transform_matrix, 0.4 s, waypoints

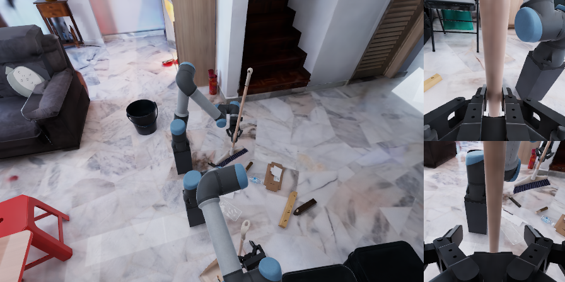R 140 -708 561, -9 89 -46, 99 13 7, 85. L 381 28 486, -29 -84 -47, -96 27 10, 18. Camera -94 -995 1653, 19 66 -73, 96 -28 0
right matrix: -0.120 0.989 -0.085 0.140 0.447 0.130 0.885 -0.708 0.887 0.068 -0.458 0.561; gripper: 0.085
left matrix: -0.042 -0.957 -0.288 0.381 -0.476 0.273 -0.836 0.028 0.879 0.102 -0.467 0.486; gripper: 0.018

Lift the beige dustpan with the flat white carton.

right matrix: -0.126 0.987 -0.100 0.140 0.445 0.147 0.883 -0.702 0.886 0.067 -0.458 0.561
left matrix: -0.046 -0.957 -0.286 0.381 -0.478 0.273 -0.835 0.028 0.877 0.098 -0.469 0.487; gripper: 0.000
